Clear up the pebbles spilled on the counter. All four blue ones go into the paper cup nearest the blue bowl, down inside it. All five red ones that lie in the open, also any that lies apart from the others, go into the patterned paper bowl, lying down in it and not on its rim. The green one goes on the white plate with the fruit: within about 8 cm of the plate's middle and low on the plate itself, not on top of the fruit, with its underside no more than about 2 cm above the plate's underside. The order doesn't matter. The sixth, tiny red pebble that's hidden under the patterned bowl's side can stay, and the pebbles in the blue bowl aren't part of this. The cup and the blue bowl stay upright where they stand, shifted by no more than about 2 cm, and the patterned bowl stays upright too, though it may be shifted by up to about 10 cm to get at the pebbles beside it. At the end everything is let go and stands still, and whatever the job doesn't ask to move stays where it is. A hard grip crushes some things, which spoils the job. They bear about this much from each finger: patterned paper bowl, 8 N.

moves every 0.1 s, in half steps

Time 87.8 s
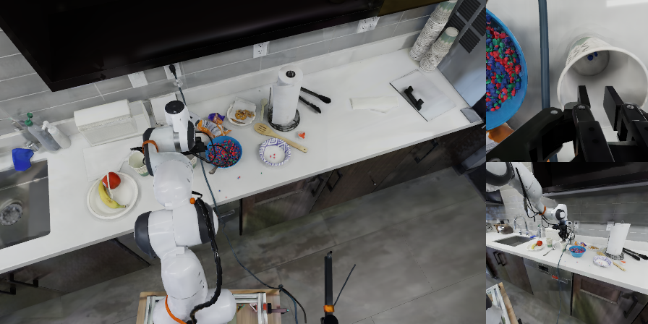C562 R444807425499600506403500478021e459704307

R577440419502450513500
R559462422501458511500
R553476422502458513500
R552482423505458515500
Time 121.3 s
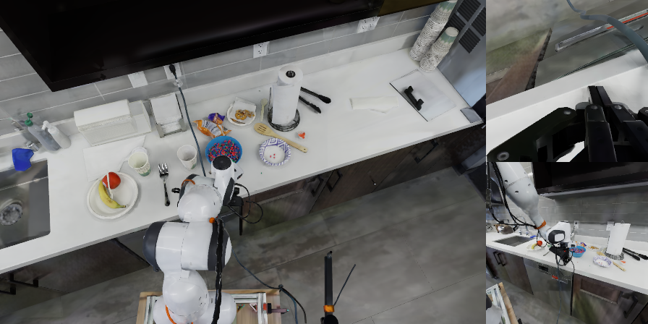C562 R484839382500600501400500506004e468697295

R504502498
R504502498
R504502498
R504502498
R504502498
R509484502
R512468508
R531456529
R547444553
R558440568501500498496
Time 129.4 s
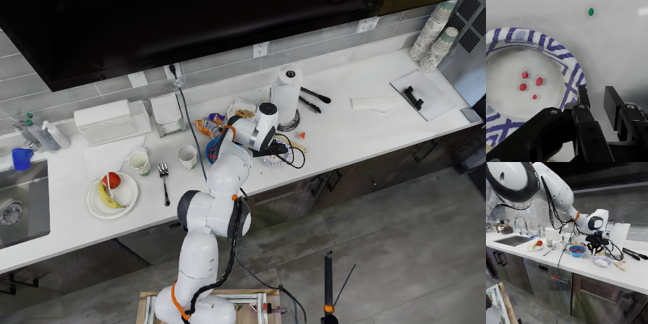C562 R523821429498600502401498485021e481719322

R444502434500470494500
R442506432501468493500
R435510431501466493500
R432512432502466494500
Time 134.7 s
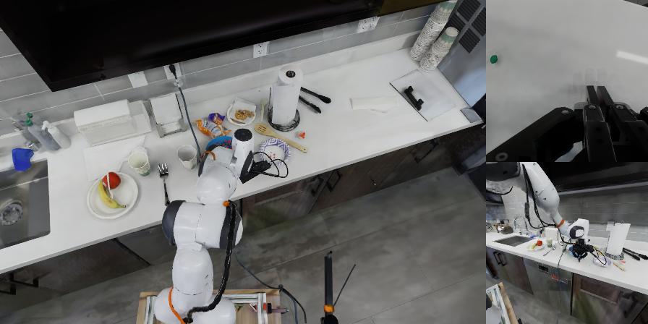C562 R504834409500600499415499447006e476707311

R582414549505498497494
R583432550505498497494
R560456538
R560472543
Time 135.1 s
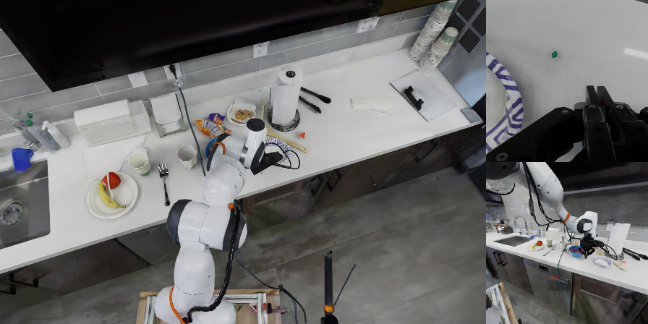C562 R515825413500600501415501448006e479708311

R564482552
R573484559
R583488566
R586492568504496498494
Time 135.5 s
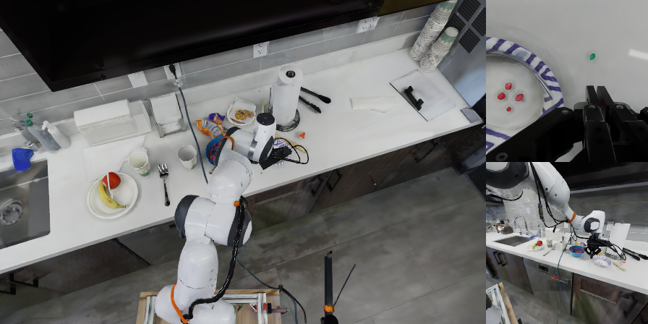C562 R526824419501600500415501448006e483713316

R575494564
R570502565506498500494
R571506568504498501494
R550502558506498502494
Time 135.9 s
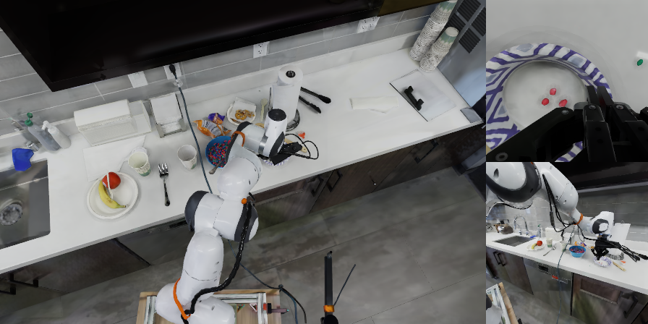C562 R538825425502600500415502448006e488721322

R547510556506498502494
R541512553507498501494
R528508547506498500494
R523512544504496501494
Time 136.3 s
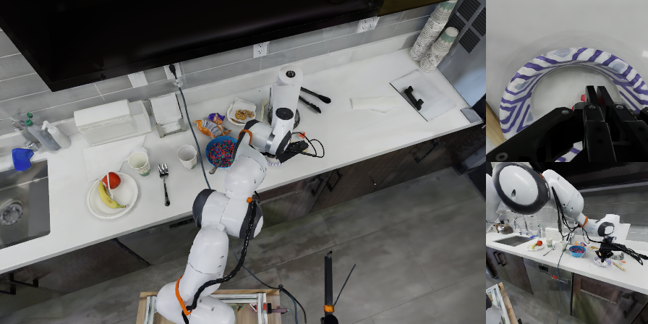C562 R544829429502600501415502448006e492728326

R517512541504496501494
R514510539506496502494
R510508535506498502494
R504506529506498502494
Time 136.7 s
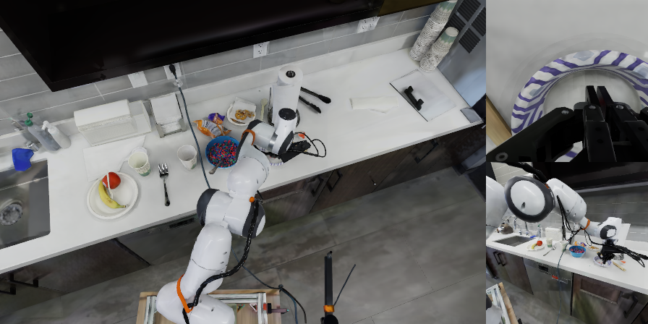C562 R548833432502600501415502448006e494733328

R501504527506498502494
R495496525507498501494
R493494523507496501494
R493494523507496501494
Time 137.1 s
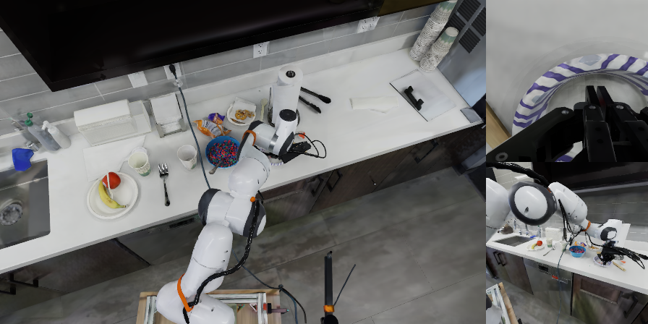C562 R548836432502600501415502448006e494735329

R493496523507498501494
R495498525507498501494
R494496526507498501494
R494492526508498499494
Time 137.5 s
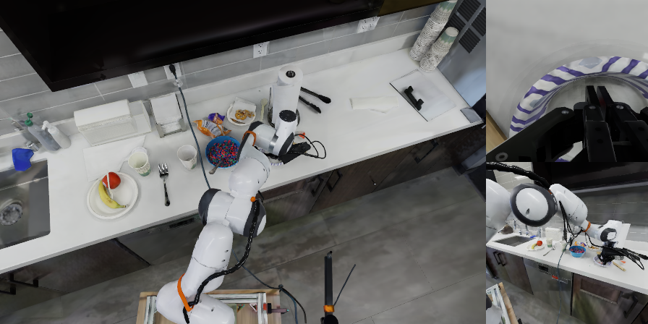C562 R548837432502600500415501447006e494736329

R494488526508498499494
R494484526508498499494
R494484526508498499494
R494484526508498499494
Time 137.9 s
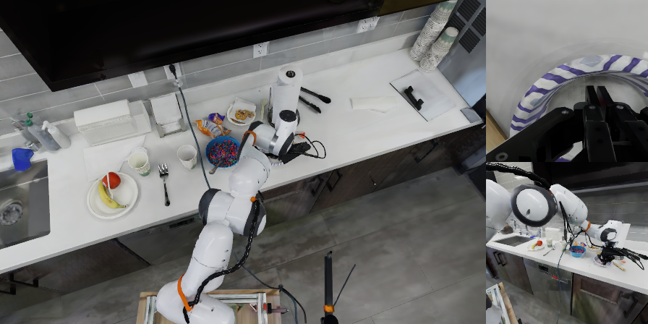C562 R548837432501600501415502448006e494736330

R495486522508498499494
R495490515
R496496507
hold
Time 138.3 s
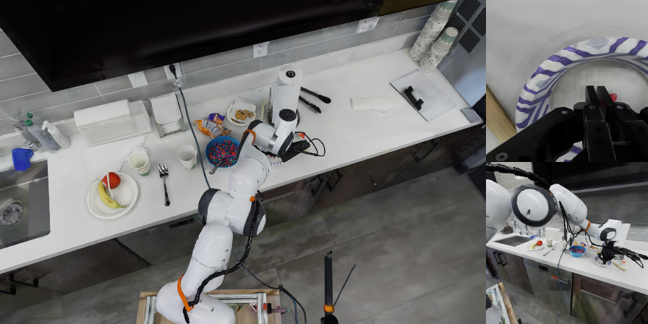C562 R547836435501600504415503447006e494736330

hold
R502498494
R502498494
R502500494
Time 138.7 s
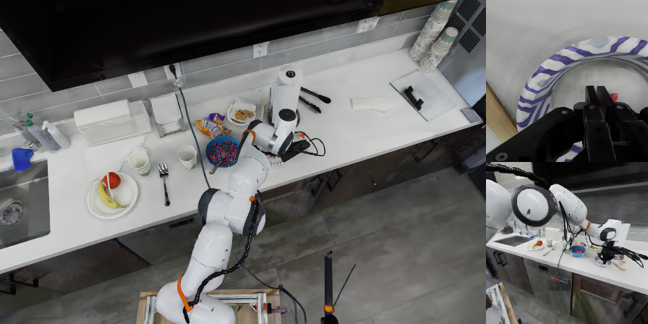C562 R548836435502600504415504447006e494736330

R500500494
R498500496
R497500497
R497500497
R498500496
R498500496
R498500496
hold
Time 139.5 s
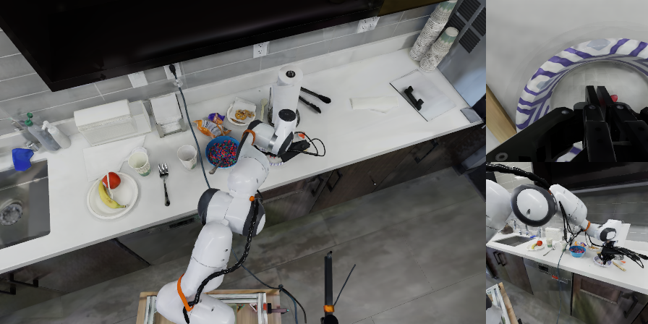C562 R547836435502600504415504447006e494736330

hold
hold
hold
hold
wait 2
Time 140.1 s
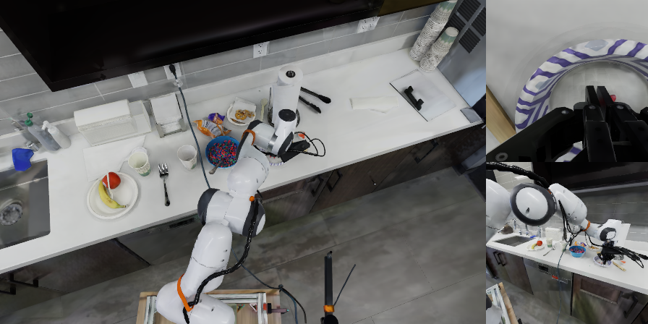C562 R547836435502600504415504447006e494736330

hold
hold
R502500501500500500515
R502498501500500500515
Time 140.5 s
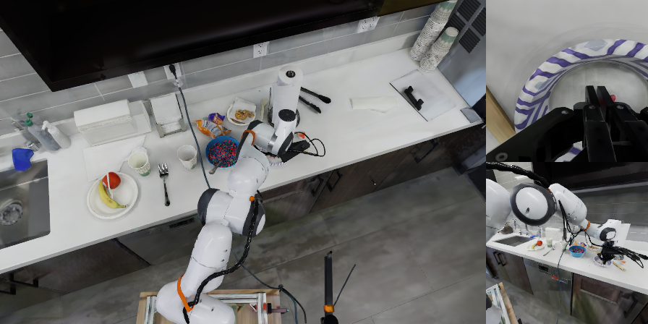C562 R547836435502600504415504447007e494736330

R496482499499506502514
R490464499499512502505
R474450488499528502500
R455440475496542502500
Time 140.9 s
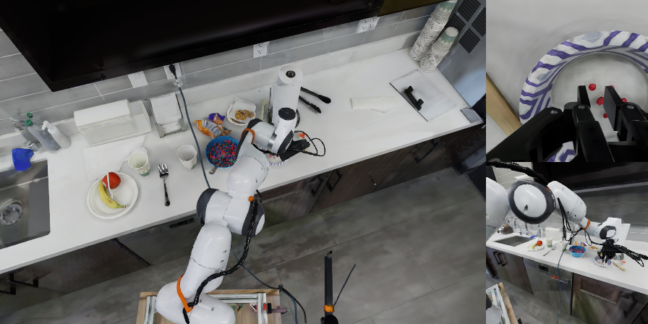C562 R547833436502600505413504450021e493734329

R438442455495550503500
R430446443492554503500
R429458429490556505500
R430466422493556505500
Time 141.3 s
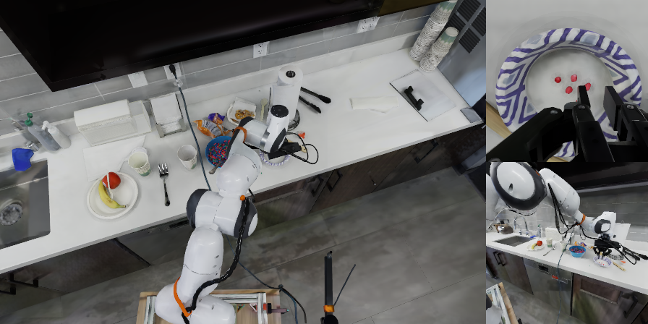C562 R537824430502600503403502476021e486724325

R434482414493556505500
R438494413495556503500
R447516421496550502500
R454534427499544502500
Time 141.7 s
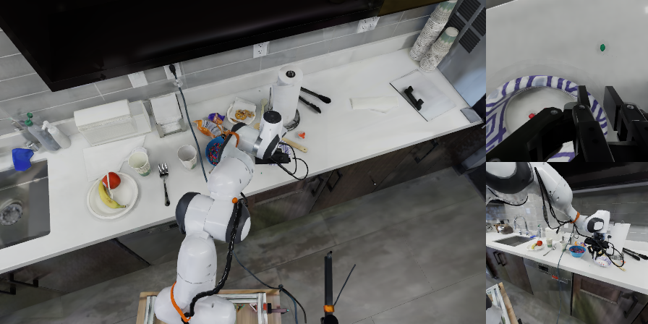C562 R529824420500600500400500501021e481715319

R470530448499530502500
R480538462500518500500
R490538475500510500500
R493530486501506498500
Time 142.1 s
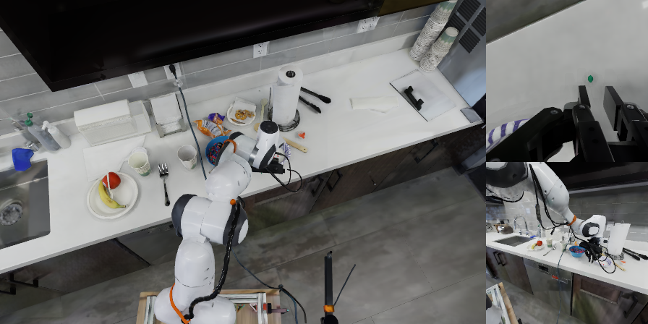C562 R526830413499600500400499509021e480712316

R495530493
R497526500
R496522505
R498522509
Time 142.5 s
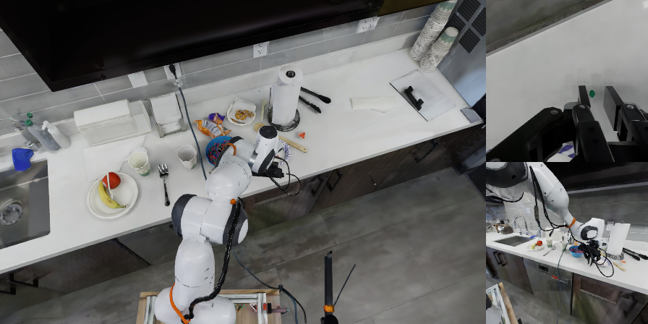C562 R526834411499600500401499510021e480712316

R498522512
R498520514
R500520516
R500520516
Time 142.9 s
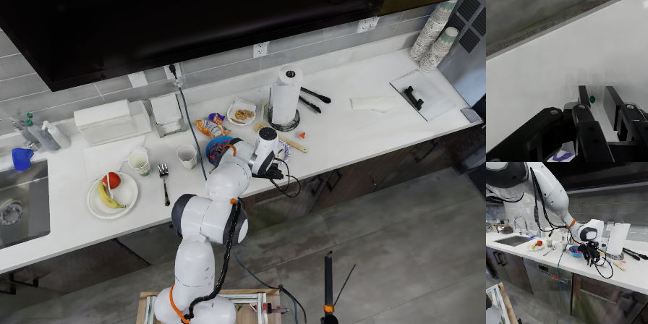C562 R526836410499600500401499510021e480712317

R500520518
R500520518
R500520518
R500520518
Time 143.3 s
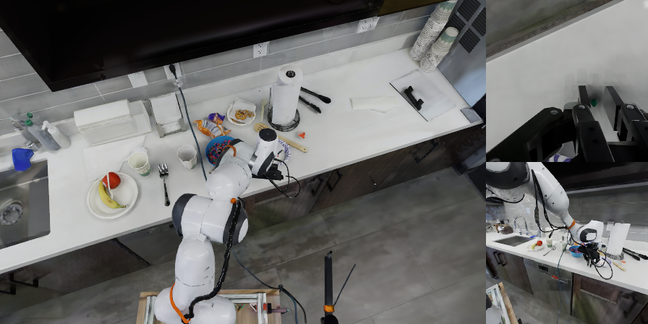C562 R526837410500600500401500511021e480713317

R500516518
R499512517
R499510517
R499508517
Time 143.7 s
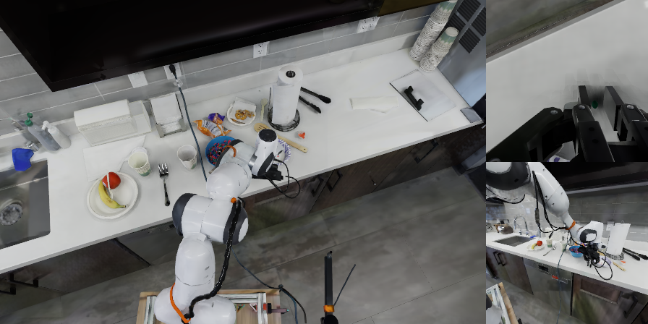C562 R526838410500600500401500511021e480714318

R499508517
R500506516
R503504515
R504500511
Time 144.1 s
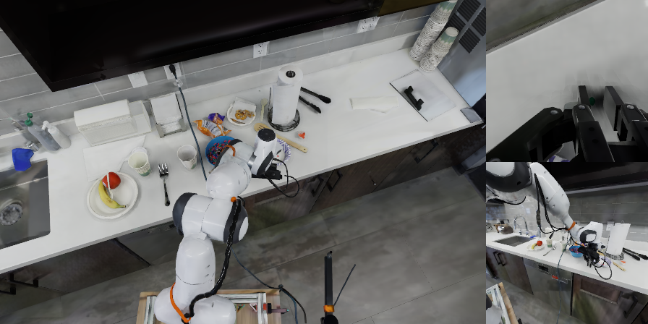C562 R525839412500600501401500511021e480714318

R505500507
hold
R503500497
R502500494
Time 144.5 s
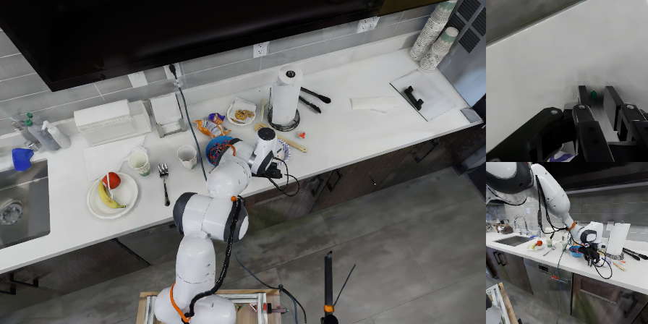C562 R526839413500600501401500511021e480715319

R501500493
R501500493
R501500493
R500500494
R498500493
R500500494
R498500496
R498500496497500500479
R498502496497500500479
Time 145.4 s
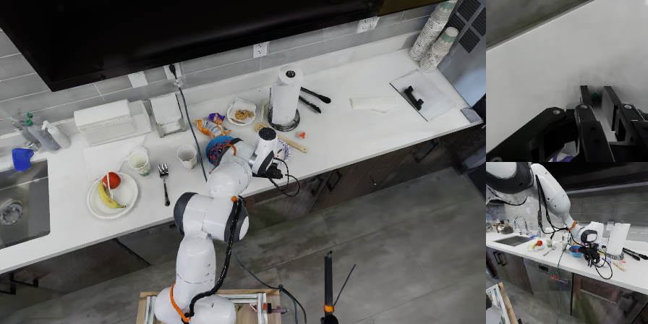C562 R526839413500600500401500511012e480715319

R498502499498500499482
R497502500500500500493
R499502502
hold
R497482495500496500500
R493464489500494500496
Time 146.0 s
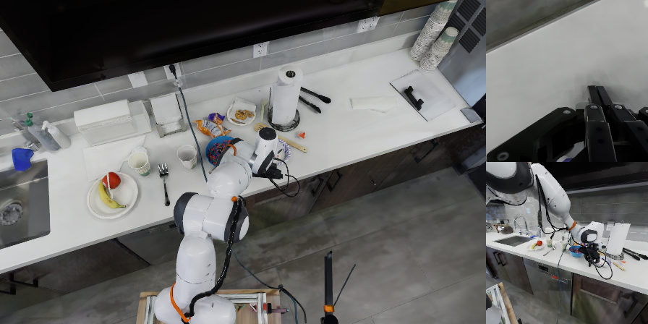C562 R526839412500600500401500511004e480715319

R473452469500488500496
R458440451501484498496
R444434436501480498496
R427438425503478500496
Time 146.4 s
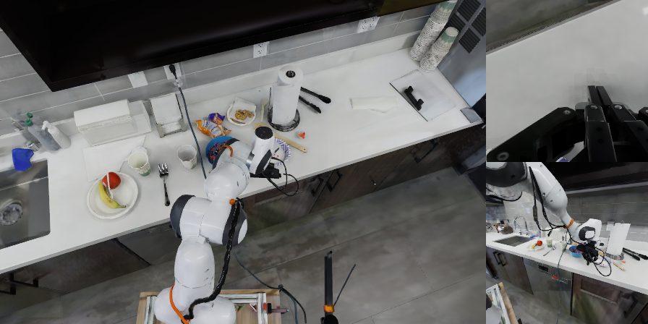C562 R522834409500600498400500506004e479711315

R417442421503476500496
R413448420503474500496
R433460437506480500496
R432464442506480500496
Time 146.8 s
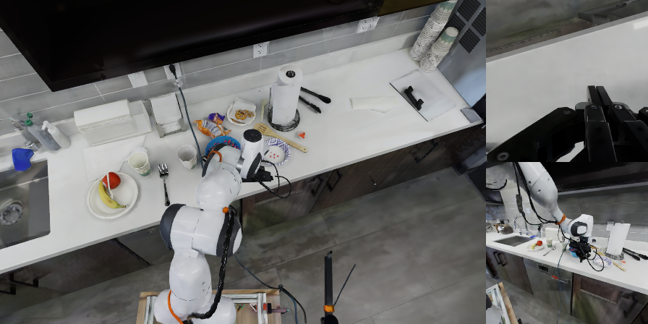C562 R510829401499600497400499496004e475703306

R429468445506480500496
R422468444507476498496
R435472455508480499496
R430472456508480499496
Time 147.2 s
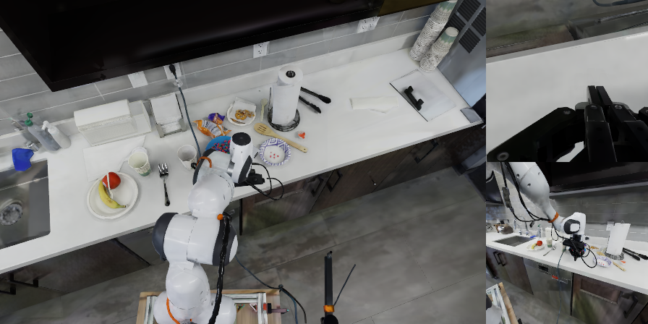C562 R500826395499600496401499488004e472699299

R428472455508480499496
R420472452508478499496
R433474461510480498496
R430474462510480498496
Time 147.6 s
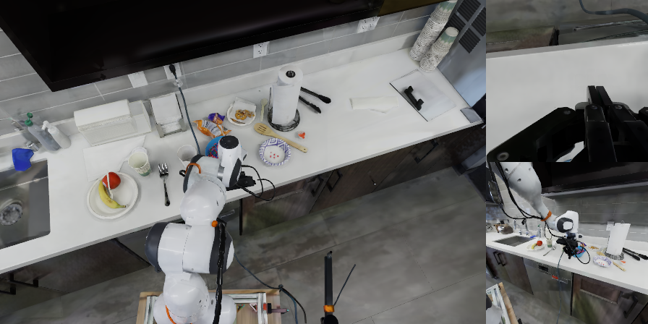C562 R489824390500600496402499479004e470696293

R427476462510480501496
R416476460510480501496
R434478467510484501496
R429478469508482499496
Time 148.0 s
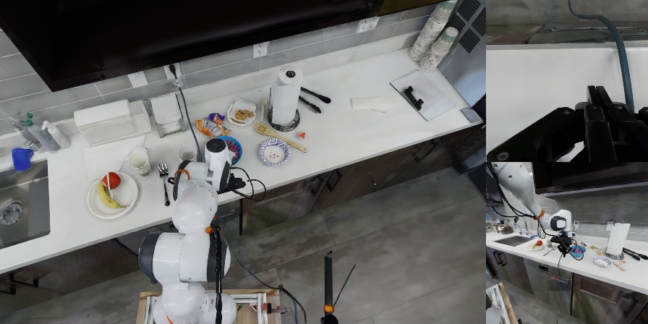C562 R478822386500600496405498470004e467694287

R427478469508482499496
R415480467508480499496
R432482471508486499496
R430482472508486499496
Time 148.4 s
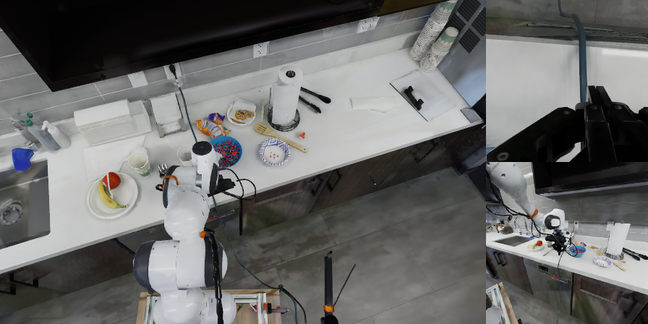C562 R466820382500600496408499462004e466693283

R427482472508484499496
R417480471507482501496
R431482476507486501496
R427482477507486501496
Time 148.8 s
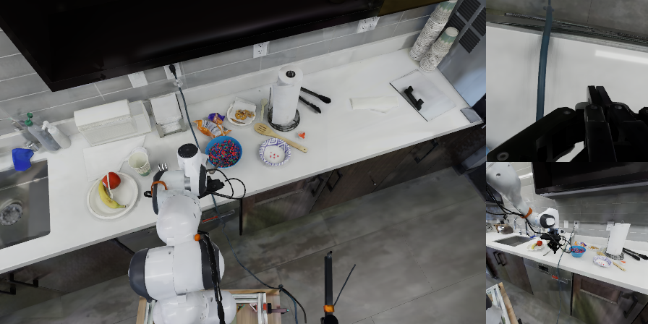C562 R455819380501600497411499454004e464692280

R424484475507486501496
R414484474507482501496
R430486477507486501496
R429486479506486502496
